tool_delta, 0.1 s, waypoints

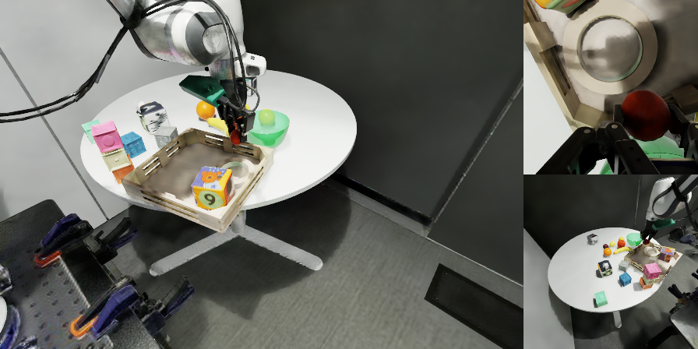R -73 389 611, 4 100 1, -68 2 74, 42. Camera 487, -1 66 76, 100 2 0

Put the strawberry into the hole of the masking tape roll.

R535464524498503491461
